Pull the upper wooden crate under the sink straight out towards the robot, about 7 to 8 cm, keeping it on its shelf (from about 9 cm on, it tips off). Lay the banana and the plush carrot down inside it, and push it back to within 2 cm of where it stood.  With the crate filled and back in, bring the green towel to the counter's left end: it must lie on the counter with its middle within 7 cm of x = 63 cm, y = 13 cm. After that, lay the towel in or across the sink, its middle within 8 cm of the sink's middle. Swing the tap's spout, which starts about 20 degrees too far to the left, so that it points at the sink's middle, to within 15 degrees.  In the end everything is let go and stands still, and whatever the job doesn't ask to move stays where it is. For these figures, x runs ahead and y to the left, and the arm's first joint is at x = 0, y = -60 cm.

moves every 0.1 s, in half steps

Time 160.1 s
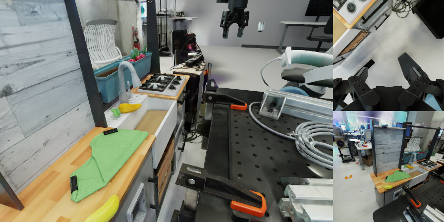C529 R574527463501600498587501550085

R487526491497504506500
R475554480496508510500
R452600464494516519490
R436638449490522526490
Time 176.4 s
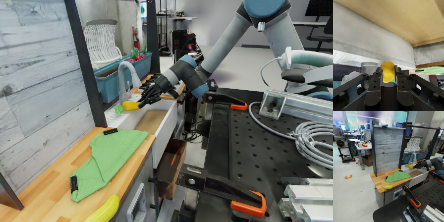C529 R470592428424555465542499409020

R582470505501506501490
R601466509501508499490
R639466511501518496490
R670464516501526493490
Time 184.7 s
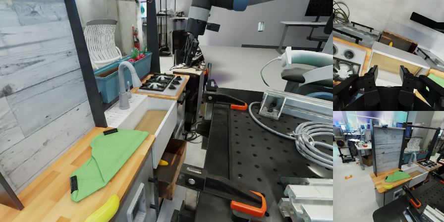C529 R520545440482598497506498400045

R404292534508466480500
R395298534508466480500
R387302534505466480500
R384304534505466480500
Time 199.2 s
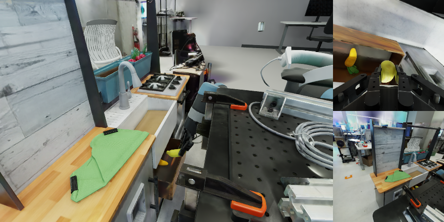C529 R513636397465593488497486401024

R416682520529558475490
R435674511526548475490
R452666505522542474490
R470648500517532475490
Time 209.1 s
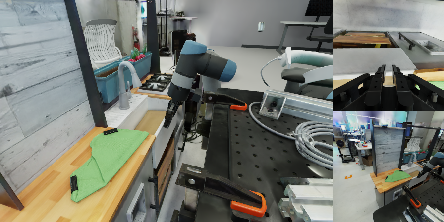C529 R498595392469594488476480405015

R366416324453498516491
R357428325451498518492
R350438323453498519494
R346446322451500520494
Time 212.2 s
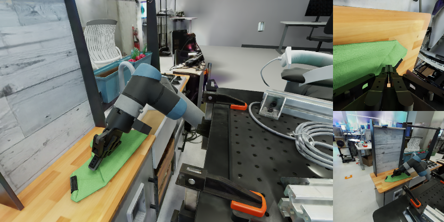C529 R450592337451569447486433427001

R500522500
R500516500
R500510500
R500508500
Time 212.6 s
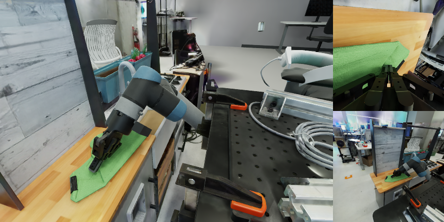C529 R450593337451569447486433427001

R501508501
R501508501
R501508501
R501508501
R501508501
R501508501
R501508501
R501508501
R501508501
R494508483
R489508465
R479508434
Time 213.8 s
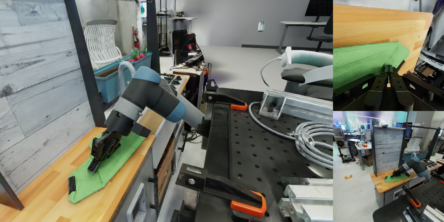C529 R449593336451569447486433427001

R472508412
R467508394
R464508383
R462508376
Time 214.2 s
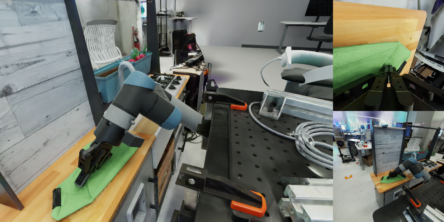C529 R445593324451569447486433427001

R461508374
R466508384
R470508396
R482484429
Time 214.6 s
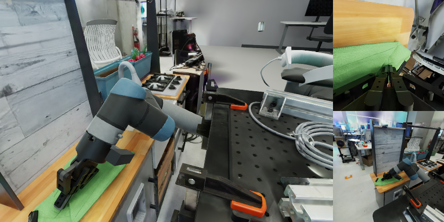C529 R440593311451569447486433427001

R493460458
R514452521
R533446574
R549444624
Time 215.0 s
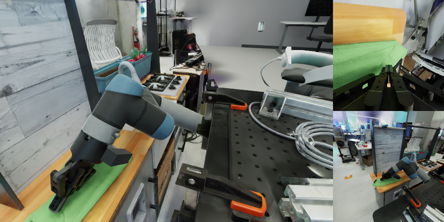C529 R440591309452570447485434426001

R560448662
R565454677
R568456686
R562462666
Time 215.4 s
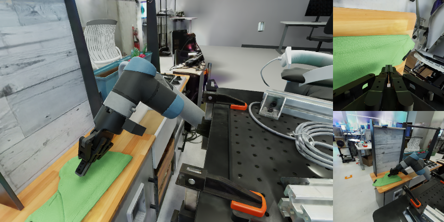C529 R448585330452570447485434426001

R554466648
R540476605
R525482570
R514488540
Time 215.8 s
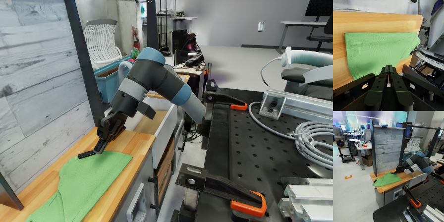C529 R453582343452570447485434426001

R507490522
R502492513
R502492507
R500494503
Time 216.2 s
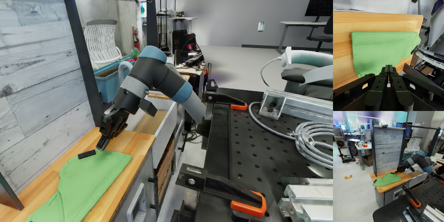C529 R454582346452570447485434426001

hold
hold
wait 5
R492516488
R486536479
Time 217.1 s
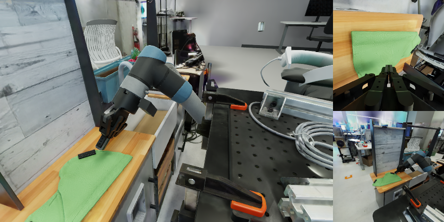C529 R454581346452570447485434427001

R479552473
R478566468
R481568474
R486564479
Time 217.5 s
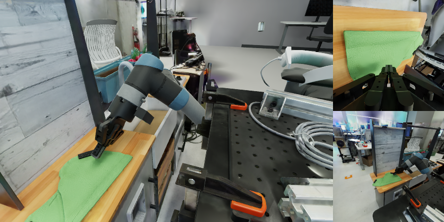C529 R451587342451569447486434427001

R492558488
R497554492
R500542497
R501534499
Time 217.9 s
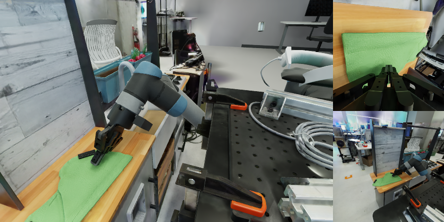C529 R450592341451569447486434427001

R512526519
R520520540
R535516571
R546514597
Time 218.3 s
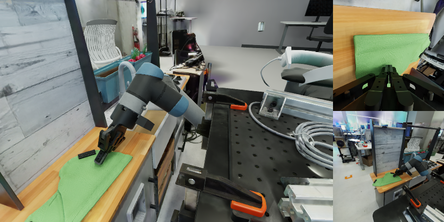C529 R451593344451569447486434427001

R554512615
R559512625
R562512631
R562510633
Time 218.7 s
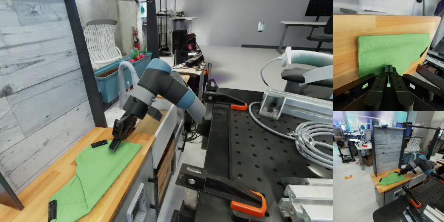C529 R458593357451569447486434427001

R563510635
R563510635
R560510624
R554510612
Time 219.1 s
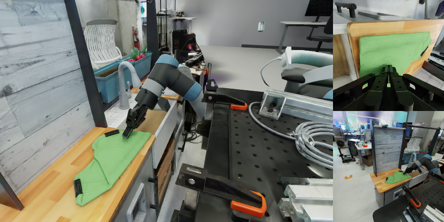C529 R466593375451569447486434426001

R541510582
R528510553
R517486532
R511460518
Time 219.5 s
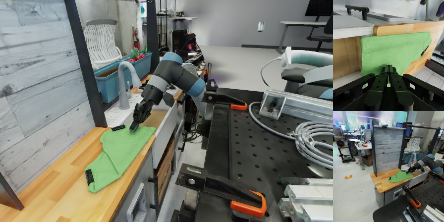C529 R469592382451569447486434426001

R524458541489496500499
R539458566479494505499
R556470595469492507514
R568480615461490507500
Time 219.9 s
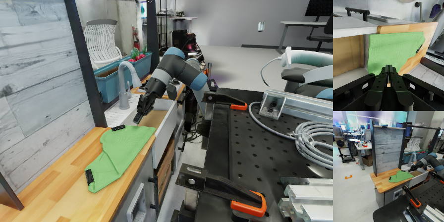C529 R473587389452565441488429431001

R562510606463492507526
R555534591468494506526
R538556562478496504536
R523570537485498502533
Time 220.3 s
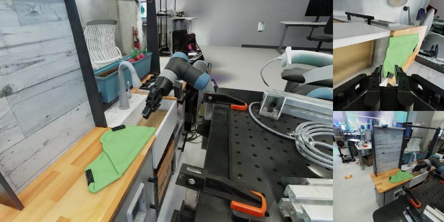C529 R479589400452555432492420441026

R514560521492498500523
R507544510497500500521
R506528505499500499508
R503516503
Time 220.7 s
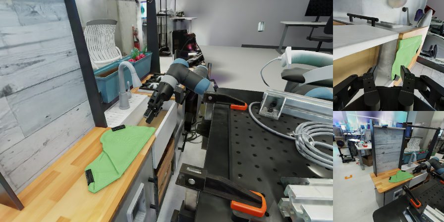C529 R480595401452553430493418443048

R503512503
R503508503
R503508503
R503504503
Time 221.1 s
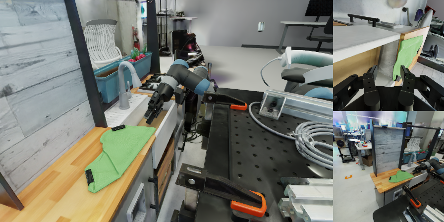C529 R480596401452553430492418443048

R501502501
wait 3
R491498481
R480498463
R469498442
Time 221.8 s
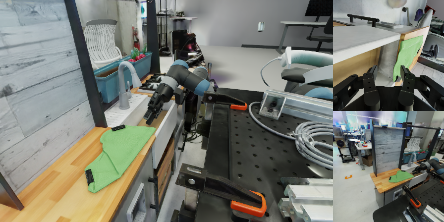C529 R480596401452553430492418443048

R462498427
R462496427
R465492432
R475492450
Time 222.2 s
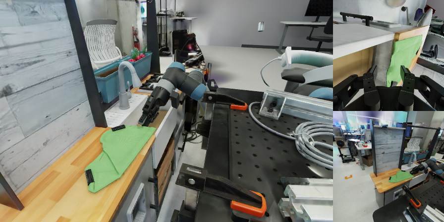C529 R476596392453553430492418443048

R483492465
R489492479500500503460
R494492489500500503460
R495492493500500503460
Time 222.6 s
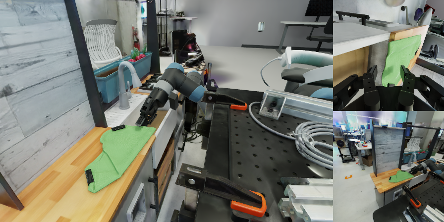C529 R474596390452553430492418443048

R497494494
R498496496500500500466
R498498496500500500481
R499498499500500500487
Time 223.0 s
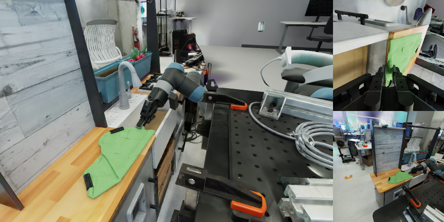C529 R474596389452553430492418443012

R500498500500500500487
R500500500500500500487
hold
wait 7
R506490520
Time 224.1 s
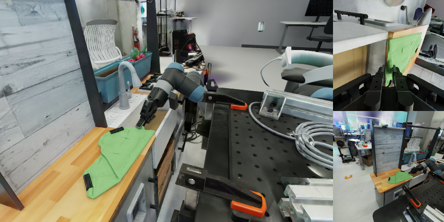C529 R474595389452553430492418443012

R513480536
R521478571508500497490
R528478599513500495490
R533486623521502492490
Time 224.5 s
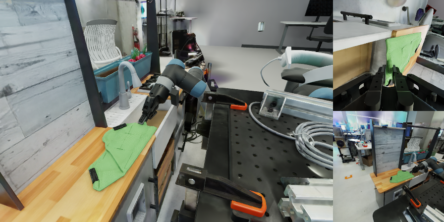C529 R476594396453555431491420441012

R537492640525502488490
R540498646531502485490
R540502648532502480490
R540504648536500476490
